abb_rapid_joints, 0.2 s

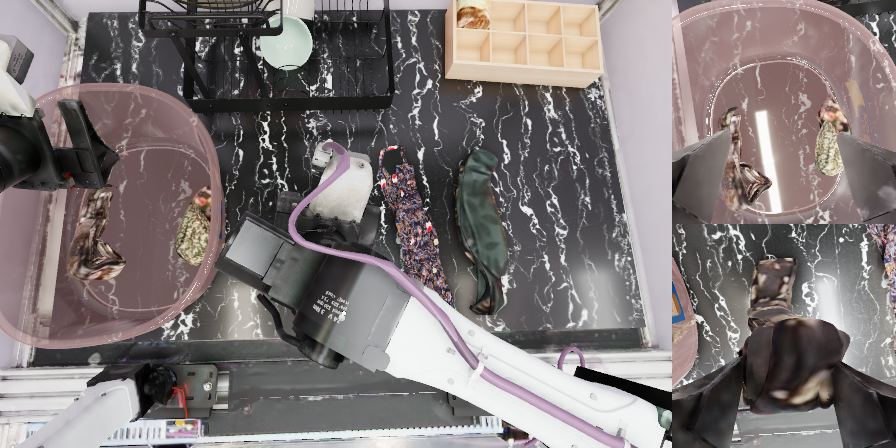R joints 62 106 106 -73 29 68, 228 21 208, 55 0 -83, -15 -98 -10, 67. L joints 9 77 80 -50 9 10, 342 342 253, 69 -6 -72, -8 -100 0, 87. Camera 155 8 718, 19 -2 -98, 0 -100 2
T_ROB_R: MoveAbsJ [62.2,105.8,105.6,-72.6,29.1,68.3], vmax, fine, tool0;
T_ROB_R: g_MoveTo 66.9;
T_ROB_L: MoveAbsJ [8.9,77.5,79.9,-49.5,9.4,10.0], vmax, fine, tool0;
T_ROB_L: g_MoveTo 86.8;

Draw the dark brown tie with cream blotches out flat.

T_ROB_R: MoveAbsJ [54.0,111.8,124.3,-77.0,35.5,55.8], vmax, fine, tool0;
T_ROB_R: g_MoveTo 26.6;
T_ROB_L: g_MoveTo 87.0;
